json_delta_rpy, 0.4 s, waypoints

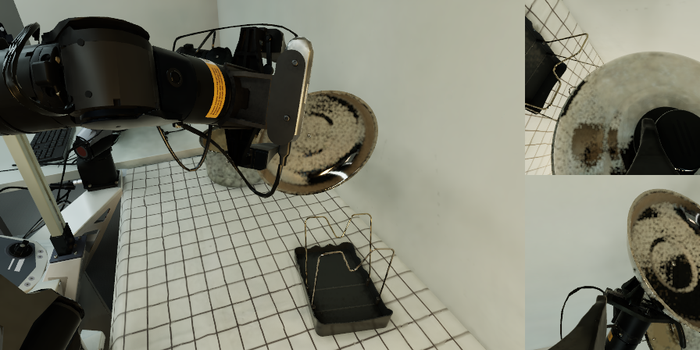R 345 -244 399, 78 52 -34, -23 -27 -93, 100. L 447 -118 303, 51 -78 -36, 34 -20 92, 36. Camera 200 -592 534, 28 79 -54, 94 -33 0

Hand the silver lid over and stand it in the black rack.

{"right": {"position": {"x": 31.2, "y": 3.7, "z": 3.2}, "rotation": {"roll": -0.1, "pitch": -0.3, "yaw": 0.0}, "grip": 0.46}, "left": {"grip": 0.00}}
